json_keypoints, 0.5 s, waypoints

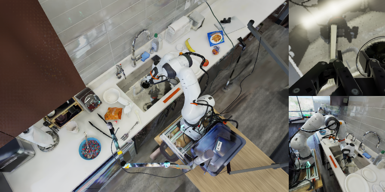R 545 -114 57, 2 1 -100, 38 92 1, 35. Camera -145 622 1713, 34 -30 -89, -65 -76 0
{"arm": {"points": [542.1, -114.5, 177.2, 534.3, -139.5, 56.9, 555.6, -88.3, 57.7]}}

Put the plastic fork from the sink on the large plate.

{"arm": {"points": [561.9, -151.4, 174.7, 550.6, -177.1, 54.7, 571.6, -125.1, 54.7]}}
